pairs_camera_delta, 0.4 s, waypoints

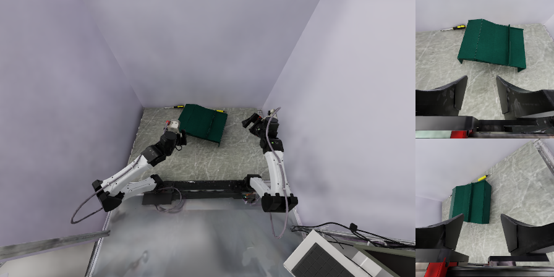R 255 -84 816, -10 -57 82, 81 43 40, 87. L -169 -22 807, 17 -60 78, 99 12 -13, 67. Camera 965, 3 -51 -86

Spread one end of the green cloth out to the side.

L: position x=+73 y=+4 z=+49 rotation rx=+1.6 ry=+0.0 rz=+3.2 grip=-9
